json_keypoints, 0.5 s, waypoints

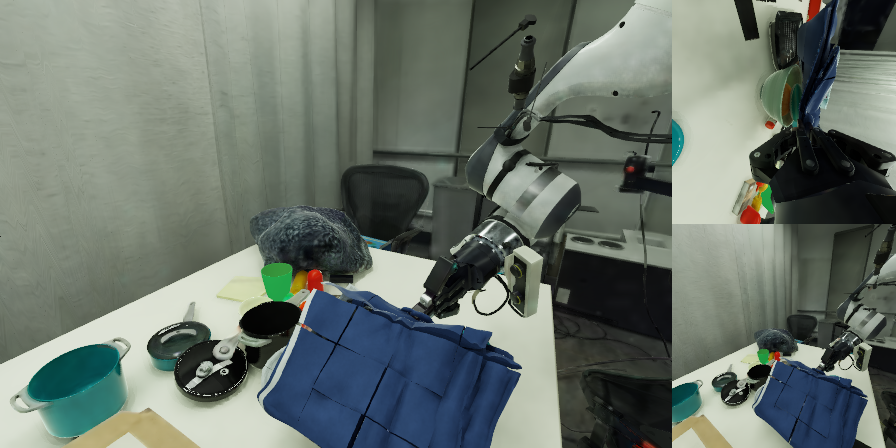R 502 -9 142, 40 83 -39, 7 39 92, 9. Camera 376 442 449, 50 -80 -32, -85 -53 -1
{"arm": {"points": [454.3, -108.4, 188.3, 500.9, -14.2, 128.6, 503.0, -2.8, 155.4]}}

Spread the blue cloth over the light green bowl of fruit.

{"arm": {"points": [455.0, -122.7, 168.3, 505.5, -24.2, 120.9, 506.8, -17.7, 140.0]}}
